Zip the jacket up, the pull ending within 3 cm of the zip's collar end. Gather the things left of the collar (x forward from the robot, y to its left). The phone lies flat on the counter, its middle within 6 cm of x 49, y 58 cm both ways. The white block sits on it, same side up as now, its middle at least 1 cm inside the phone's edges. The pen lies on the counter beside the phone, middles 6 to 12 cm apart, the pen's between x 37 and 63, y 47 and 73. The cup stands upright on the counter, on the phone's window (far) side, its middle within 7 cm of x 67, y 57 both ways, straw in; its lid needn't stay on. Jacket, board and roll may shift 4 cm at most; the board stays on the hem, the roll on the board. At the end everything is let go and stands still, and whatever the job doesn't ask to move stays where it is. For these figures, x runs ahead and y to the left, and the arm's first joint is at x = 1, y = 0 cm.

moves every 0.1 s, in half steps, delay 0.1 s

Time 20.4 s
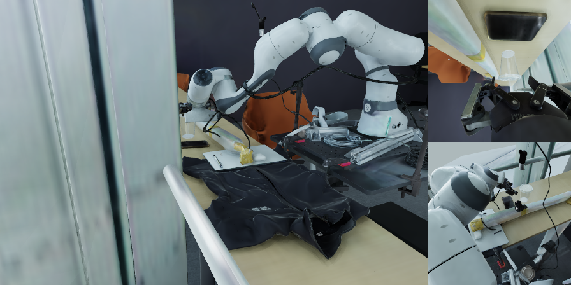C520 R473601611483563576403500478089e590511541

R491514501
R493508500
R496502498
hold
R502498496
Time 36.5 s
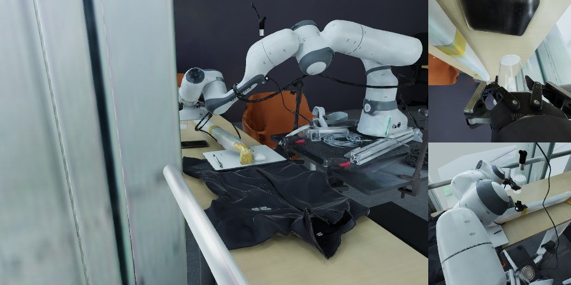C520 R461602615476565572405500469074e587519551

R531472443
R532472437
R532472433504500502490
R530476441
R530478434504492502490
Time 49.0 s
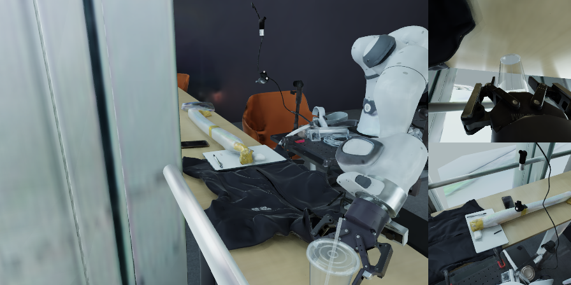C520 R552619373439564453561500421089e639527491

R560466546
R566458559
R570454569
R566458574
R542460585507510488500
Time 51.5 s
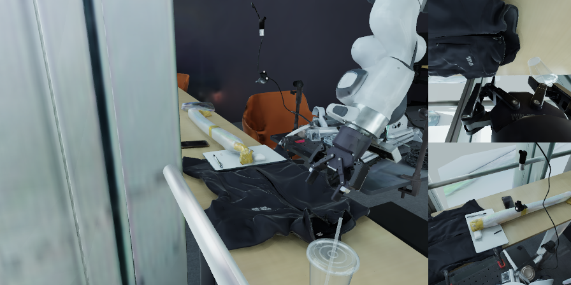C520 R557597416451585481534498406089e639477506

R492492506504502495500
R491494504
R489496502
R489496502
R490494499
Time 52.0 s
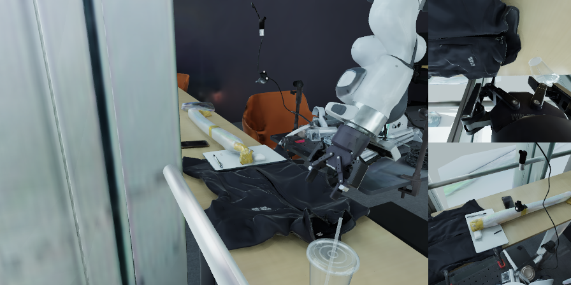C520 R557597417452586482533499406089e638476507

R492494498
R494496494
R496498493
R497502492
R497502495
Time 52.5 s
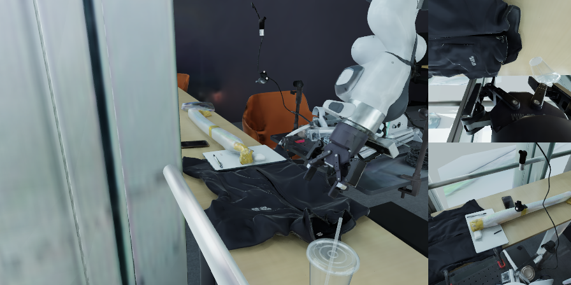C520 R557595417453587483533499406089e638476508

R498504497
R496504498
R496506498
R496506498
R496506498
R498504497
R498502497
hold
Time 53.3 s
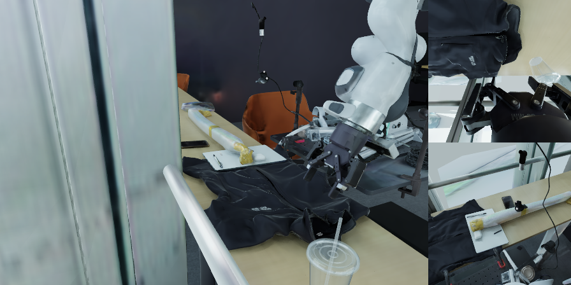C520 R556596417453587483533499406089e638476508

hold
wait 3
R496500505e500500500
R481504515503504501500e496502501
R462508533504506499500e488506501
R438514551509508499500e482510502
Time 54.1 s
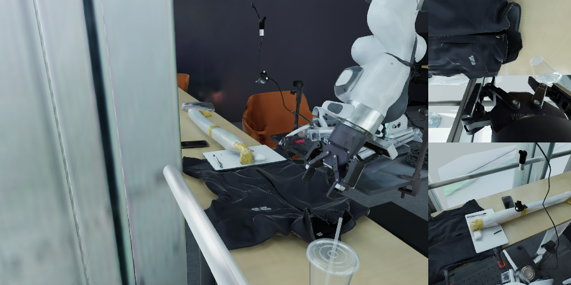C520 R554596418453587484532500405089e637477508

R414518572512510497500e475514502
R396522592515512497500e466518503
R382526611517512496500e460522505
R372530629518514495500e456526506
R367532647520516491500e451530509
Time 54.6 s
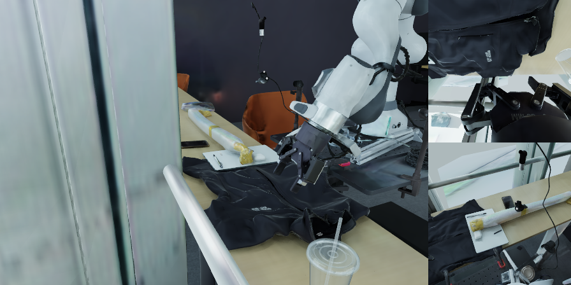C520 R534600437454589496523507403089e631480509

R364534664519516489500e447534511
R366534677520516487500e442536515
R370536691519516485500e440540519
R378536702515516483500e438542522
R387536708514514481500e437544525
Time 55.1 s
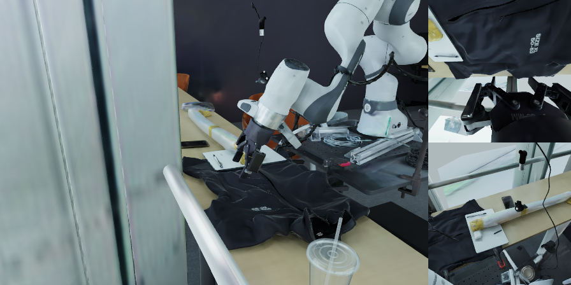C520 R509607474463592512512517402089e620485512

R396536715511512481500e435546529
R407534717507512481500e434546535
R418532714504510481500e435548539
R428530712499508481500e438548544
R436526707495504482500e440548547
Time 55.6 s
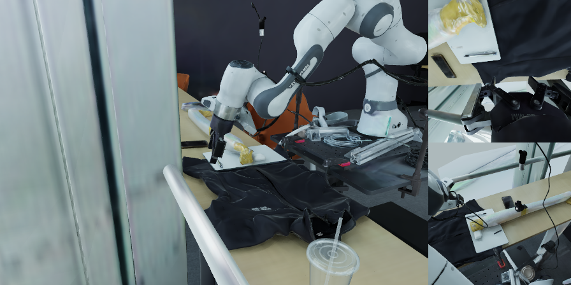C520 R492613517477596518505520402089e608493519

R445524701493502486500e443548551
R452520694491500489500e445546554
R456518686488498493500e449546556
R461514675487496495500e451546557
R465512666487494499500e455544559
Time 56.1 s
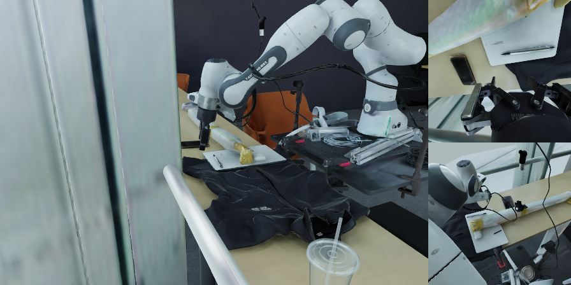C520 R484617556484598511505512401089e598500529

R467508655487492502500e460542558
R469506644489492505500e464540558
R471504633490492507500e467538556
R473502622491490508500e472536552
R477500609491490508500e476532550
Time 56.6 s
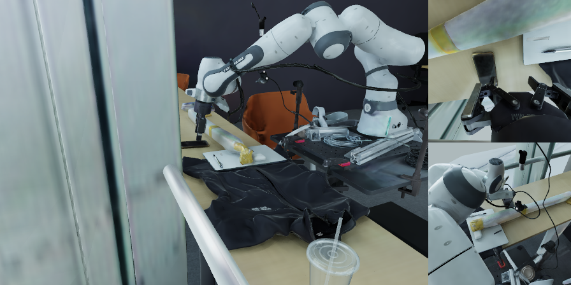C520 R479619583481598502510504401089e592506539

R480498600492492510500e480528545
R481496587494492509500e484524540
R484494573497494509500e486520533
R487494559497496507500e489516527
R490494543e492512520
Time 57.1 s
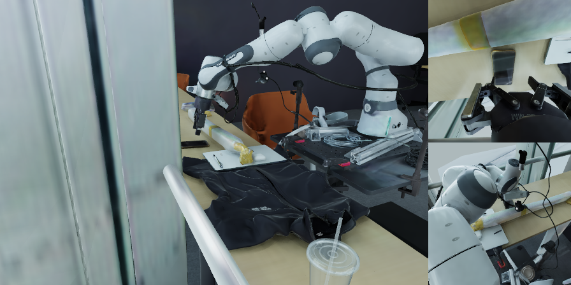C520 R477619597476597495516499401089e589510546

R493494529e495508513
R493496522
R495496518
R496494519
R499494520
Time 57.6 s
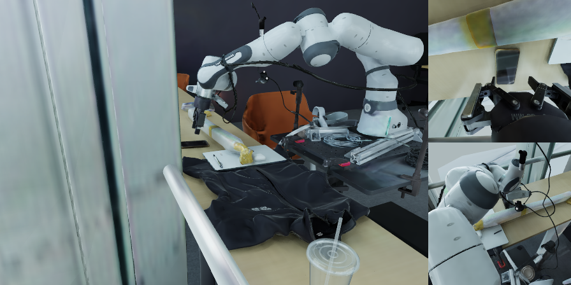C520 R476619598475597495517499401089e588512547

R499494520
R498494518
R499496513
R499498506
hold
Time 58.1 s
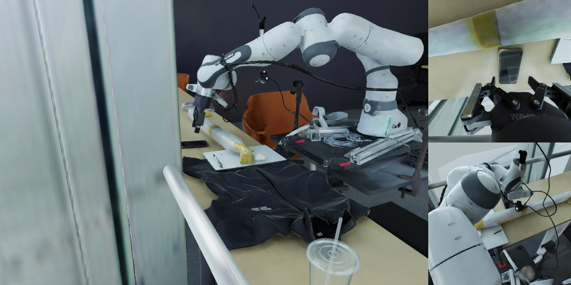C520 R476618601475597495516499401089e588512548

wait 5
R497522495
R490542492500500500500
R487558492
R482566495
R478562500
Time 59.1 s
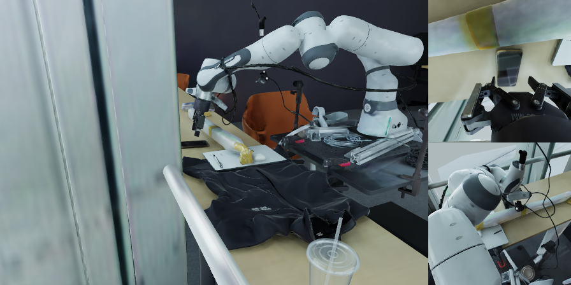C520 R476625599477597495517499401089e587516549

R475554505
R473544506503500505500
R473536506502500506500
R473528506502502506500
R476522507502502506500
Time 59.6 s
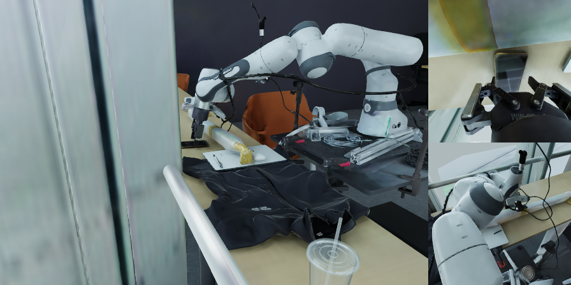C520 R475634599477597494518499402089e586523551

R478514507502502506500
R481510508502502506500
R483504507502504506500
R486502507502504506500
R487500506502504506500
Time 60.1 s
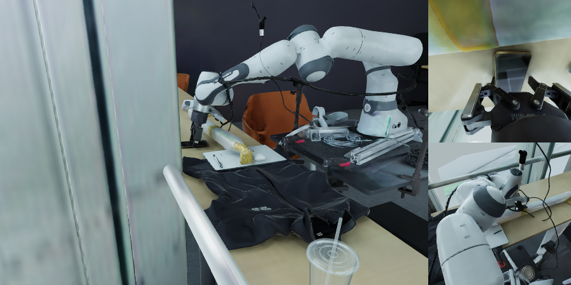C520 R473636599477597495518499402089e586526553

R487500506502502506500
R487498506
R492500506
R493500504499502503460
R497500502500500500460
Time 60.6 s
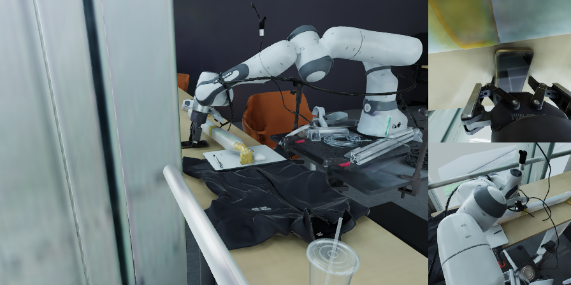C520 R472636599475597496517500401087e586526553

R498500501500500500460
R501500497500500500460
R502500499500500500460
R502500499500500500460
hold
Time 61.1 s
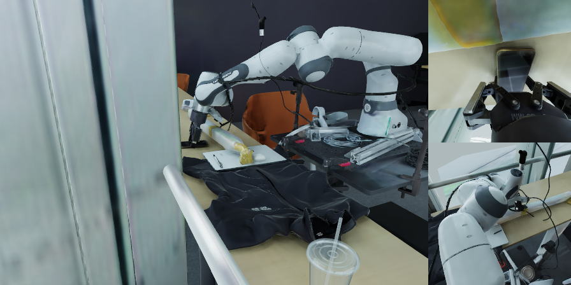C520 R472636600474597496517500401077e586524552

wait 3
R504458492
R507414488
R521386459
R542368433
R565372406
R583382394497500492490
R591398398497500492490
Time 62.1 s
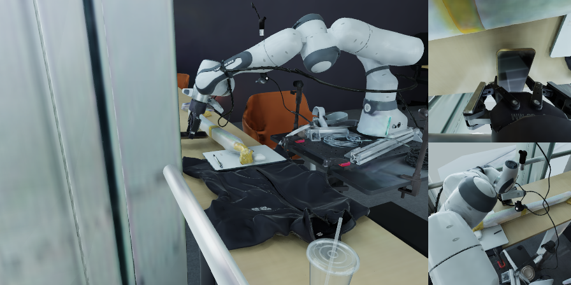C520 R471618588471596497517502402077e590514543

R592410411497502492490
R585428436497502492490
R573438458499502491490
R561450476500502493490
R551454483
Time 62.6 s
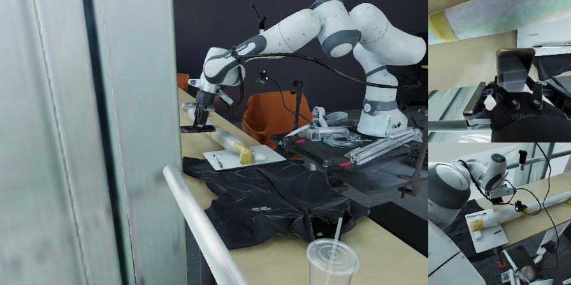C520 R480607573473596496518501402077e597501530

R543460488
R538464492
R534468497
R530472502
R525474505
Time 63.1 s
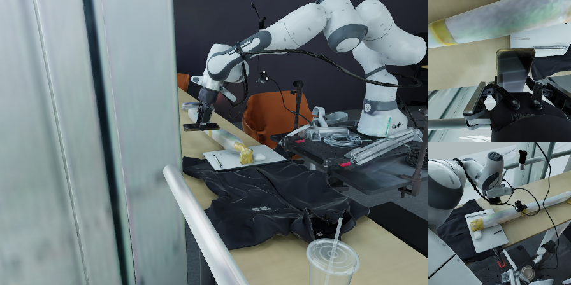C520 R483605571474596496517500402077e600497527

R523476506
R522476507
R518478502
R513484498
R508490497
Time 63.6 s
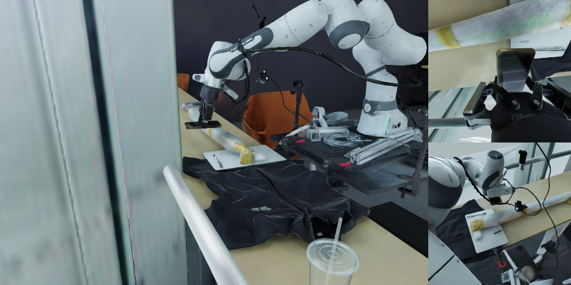C520 R485602571475597496517501401077e601495527

R504498499
hold
R498506501
R497504502
R496504501
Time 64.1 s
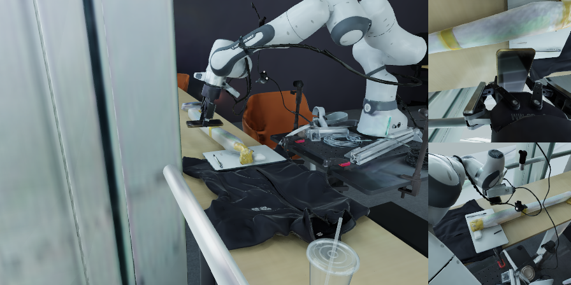C520 R486601571475597496517500401077e602493527

R496504501
R496504501
R496504501
R496504501
R496504501
R496504501
R496504501
R496502501
R494502499
R496500501
R496500501
hold
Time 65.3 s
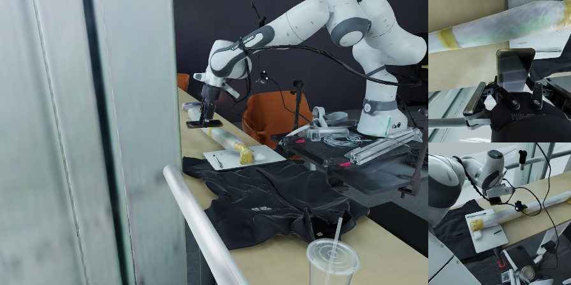C520 R486602571475597496517500401077e602494527

hold
hold
hold
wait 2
R503502493e500498500
R510508479498502497490e505494497
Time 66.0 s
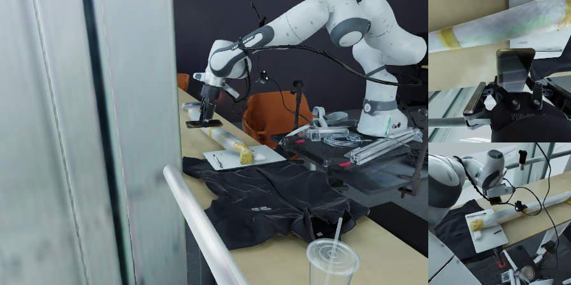C520 R486602572475597496517501401077e602494527

R521516457500504493490e510488493
R537524429501506487490e517478489
R551528401502506484490e526468485
R564524373503504483490e537454483
R576518348503504483490e545442482
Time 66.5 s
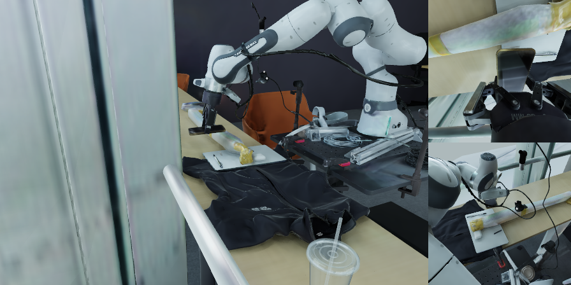C520 R490608560482598499514501401077e604493525

R591512328504502485490e553430481
R606506310504500488490e561422483
R619498297505496489490e568416486
R630488285506492494490e571412491
R638478279503488498490e574412496
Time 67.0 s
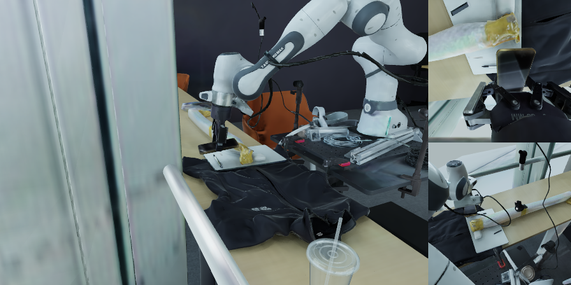C520 R504612523489599504515506401077e612486521

R648466275501484502490e578412501
R657458279498482504490e578414505
R664450286496480508490e577416511
R669444300492478510490e573420516
R670440319491478511490e571426520
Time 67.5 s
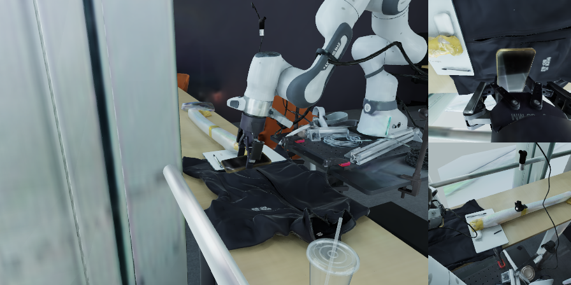C520 R526606475483599501526506404077e623475518

R668440341489478509490e566432523
R658444370490478507490e559440523
R642452400492482506490e550448524
R617464434493484504490e542456523
R587478468497490502490e531466520
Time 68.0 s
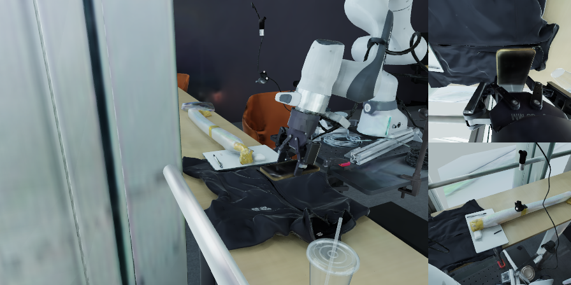C520 R550595444477597490538500408077e631468519

R559490499500494500490e521474517
R540498516
R530502523
R529504522
R529504522
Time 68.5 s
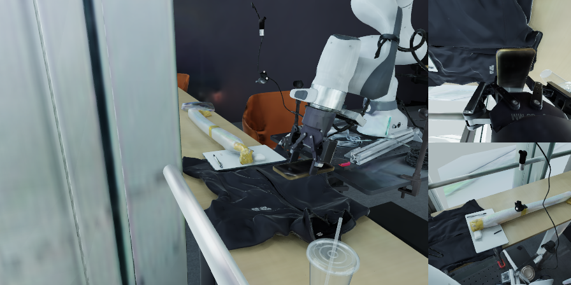C520 R554594441476596489540499408077e634465520

R527504518
R521500513
R513498505
R506498501
hold
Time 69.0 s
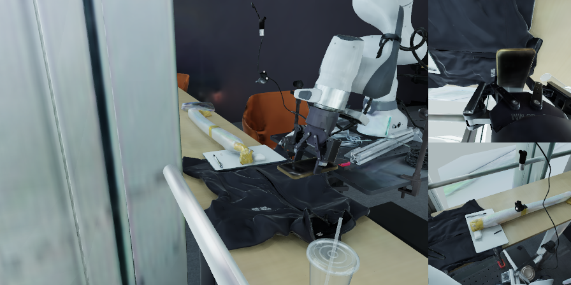C520 R558594444477597490541500409077e635464522

R496502498
R494502499
R494502499
R494502499
R494502499
R496504498
R498504497
R498504497
R498504497
R498504497
R498504497
R496504498
R496502498
R496500498
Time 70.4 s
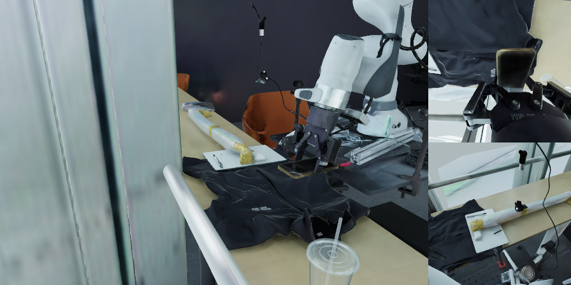C520 R558594444477597490541500409077e635464522

R497500495
R498500497
hold
hold
R515508483500482500490
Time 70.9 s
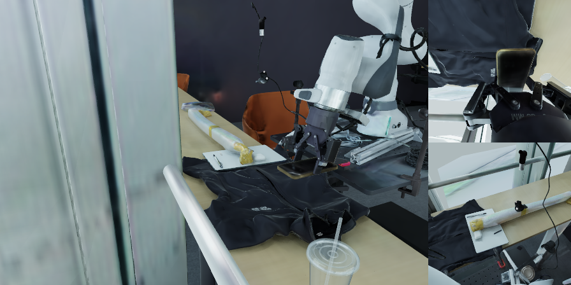C520 R558594444477597490541500409077e635464521

R528514467500466500490
R541520453500452500490
R545524448500446500490
R543526449500442500490
R539526450499442498490
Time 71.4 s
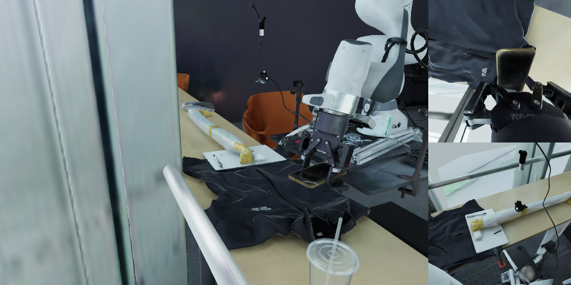C520 R565598436479597485562501421077e633466520

R539524450499440498490
R538522448499440498490
R536522447500440500490
R538522445498440501490
R537522444498440501490
